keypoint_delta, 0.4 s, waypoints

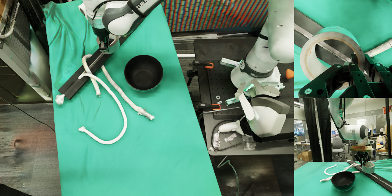R -177 781 598, -3 100 2, -2 2 -100, 13. Camera 890, 0 91 42, 100 0 0

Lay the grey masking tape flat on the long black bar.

R494536495498500488499500514
